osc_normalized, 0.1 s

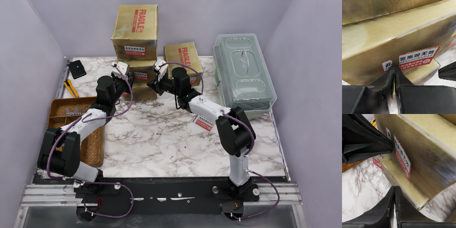R 428 98 186, 45 88 -16, 89 -46 -3, 0. L 451 178 200, 92 -36 -13, -37 -93 0, 0. Camera -133 -19 982, 46 1 -89, 4 -100 1

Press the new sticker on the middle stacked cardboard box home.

[0.004, 0.008, 0.000, 0.000, 0.000, 0.000, 1.00, 0.000, 0.000, 0.000, 0.000, 0.000, 0.000, 1.00]
